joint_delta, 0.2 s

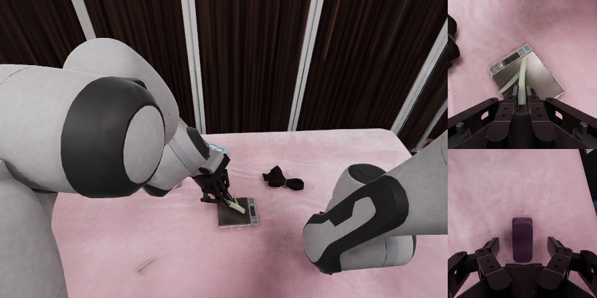R joints 4 0 3 -166 0 166 73, 337 -212 42, -1 0 -100, -93 37 1, 70. L joints -14 23 2 -126 -48 138 100, 505 61 59, -11 -48 -87, -89 44 -13, 10. Camera 6 30 744, 73 5 -68, 3 -100 -3

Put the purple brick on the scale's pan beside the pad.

R497498499499495502508500 L503517498516490499511490
